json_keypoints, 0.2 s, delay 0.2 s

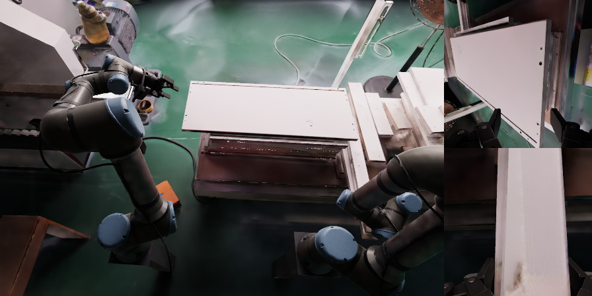R 242 -639 87, 33 0 -94, -1 -100 0, 88. L 654 275 339, 12 -73 -68, 1 68 -73, 69. Camera -172 -10 1219, 52 3 -86, 6 -100 -1
{"right": {"points": [202.5, -638.7, 200.7, 242.9, -585.2, 87.5, 241.8, -692.8, 87.4]}, "left": {"points": [639.6, 362.1, 420.2, 654.8, 305.3, 306.4, 653.5, 244.4, 371.7]}}

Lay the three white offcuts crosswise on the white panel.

{"right": {"points": [289.5, -638.9, 197.9, 334.1, -585.4, 86.3, 332.9, -693.0, 86.2]}, "left": {"points": [639.6, 361.8, 420.0, 654.7, 304.8, 306.4, 653.6, 244.3, 371.3]}}
